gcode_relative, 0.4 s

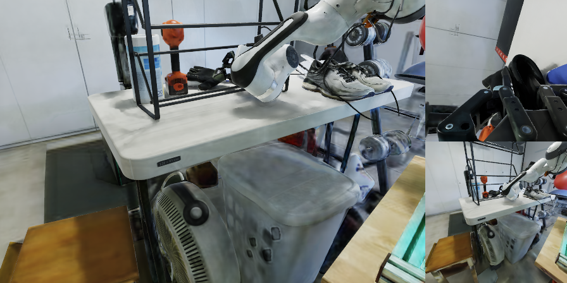R 815 -97 63, 96 -9 -26, -27 -20 -94, 28. Camera 57 636 255, 67 -60 -44, -67 -74 -1

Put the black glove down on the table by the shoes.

G91 G1 X1.4 Y5.3 Z3.5 A3.0 B-0.4 C0.1 S0.0
